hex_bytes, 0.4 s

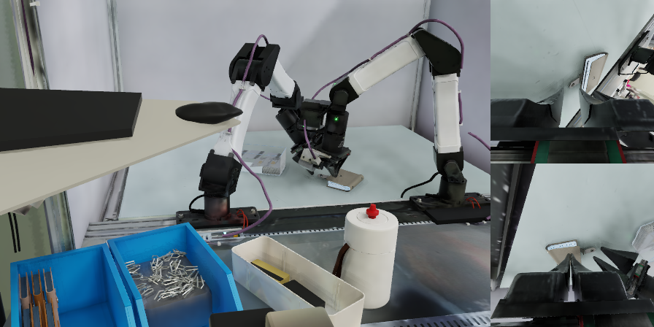R 251 488 1243, -7 99 10, -75 -12 65, 0. L 216 503 1336, 60 78 -19, 67 -62 -41, 30. Camera 534, 0 35 94, 100 0 0

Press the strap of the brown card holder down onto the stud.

8487B88C081678E7FBFFF7E787687F7F68157F6A2D
